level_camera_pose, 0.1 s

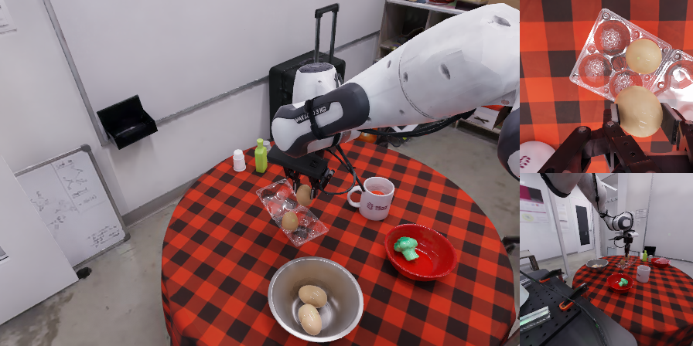R 95 628 686, -2 100 1, -84 -2 53, 43. Camera 750, -3 63 77, 100 4 0
R524657422498600501416498553043

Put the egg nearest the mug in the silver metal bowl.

R525655420501600500415501553003
